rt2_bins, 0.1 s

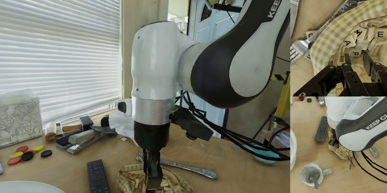R 549 181 35, 0 0 -100, -31 95 0, 28. Camera 500 452 313, 23 -95 -23, -97 -24 2

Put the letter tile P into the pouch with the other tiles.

0 128 128 144 128 128 128 173
